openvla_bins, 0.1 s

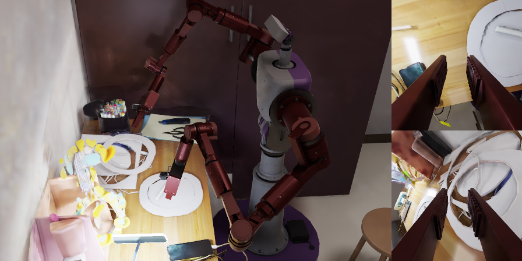R -277 -28 2020, -41 86 -30, -40 12 91, 22. L -96 233 1629, -26 77 59, 19 -56 81, 21. Camera 1272, 0 -83 -56

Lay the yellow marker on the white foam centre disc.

116 120 137 145 101 128 59 128 128 128 128 128 128 57
